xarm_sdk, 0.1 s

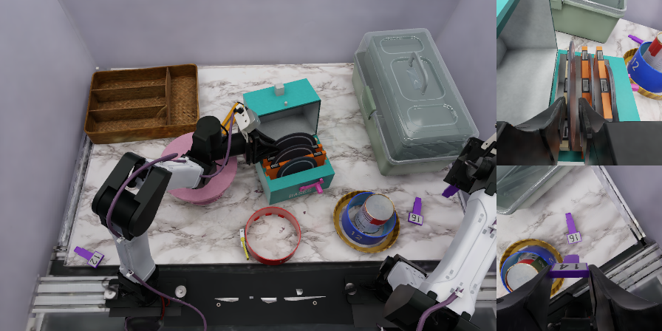R 183 -428 261, 53 -36 -77, -55 -83 0, 38. L 351 -28 151, 28 -96 -6, -94 -29 16, 13. Camera -156 38 956, 48 0 -88, -1 -100 -1
right.set_servo_cartesian([183.2, -428.0, 261.2, 179.6, -40.0, -33.3])
right.set_gripper_position(388)
left.set_servo_cartesian([351.3, -27.5, 151.3, 109.8, -80.4, -3.1])
left.set_gripper_position(135)

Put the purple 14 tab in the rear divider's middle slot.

right.set_servo_cartesian([188.5, -373.6, 261.9, 196.6, -36.5, -42.2])
right.set_gripper_position(0)
left.set_servo_cartesian([346.5, -9.7, 172.6, 113.1, -80.2, -7.1])
left.set_gripper_position(131)
